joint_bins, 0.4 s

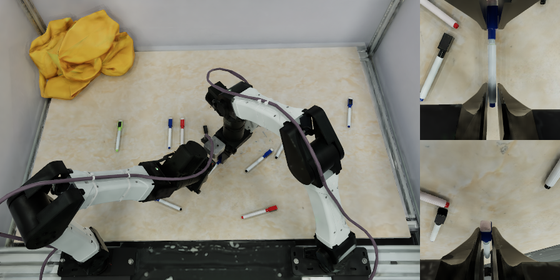R joints 37 122 94 -64 -3 80, 290 -33 51, -7 4 -100, -69 -73 2, 11. L joints -54 88 40 1 -8 -7, 230 24 54, 51 -47 -72, -68 -73 0, 8. Camera -162 -22 975, 48 3 -87, 0 -100 -3

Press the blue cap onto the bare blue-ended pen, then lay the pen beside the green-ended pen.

131 128 128 127 127 130 0 128 129 132 124 128 128 0
